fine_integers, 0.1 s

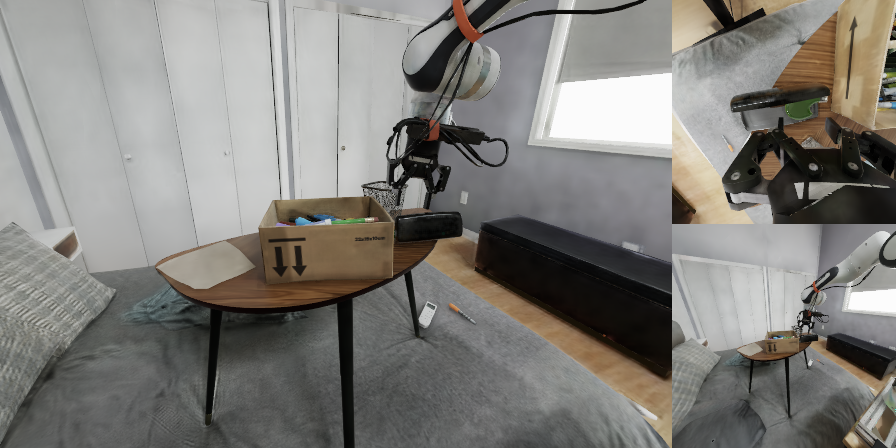R 610 58 84, 0 17 -98, 47 87 16, 66. Camera 121 552 261, 82 -48 -31, -52 -86 -3
60967,5828,8412,-7573,-29971,-2652,6584

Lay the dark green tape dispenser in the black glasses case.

61027,5930,7672,-7581,-29999,-2626,6520
